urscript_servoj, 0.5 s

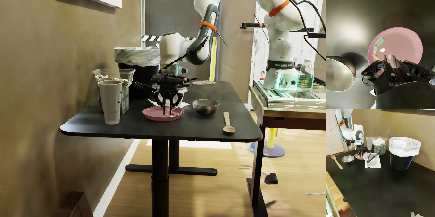R joints 22 42 6 -114 -11 157 125, 521 289 21, 2 0 -100, 100 1 2, 25. Camera 328 1552 388, 16 -95 -27, -99 -17 0
servoj([0.3873, 0.7385, 0.1046, -1.9930, -0.1873, 2.7327, 2.1893])
rq_move(182)

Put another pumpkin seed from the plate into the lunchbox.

servoj([0.3866, 0.7580, 0.1055, -1.9761, -0.1894, 2.7341, 2.1823])
rq_move(203)
